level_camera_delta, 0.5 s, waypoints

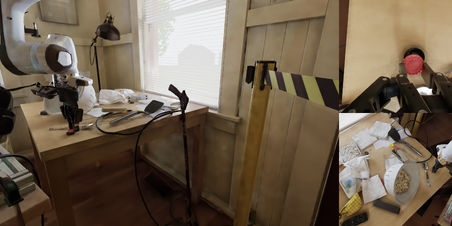R -388 261 684, -1 100 0, -81 0 59, 30. Camera 283, 0 28 96, 100 0 0

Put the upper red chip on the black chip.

R500497499500500500484
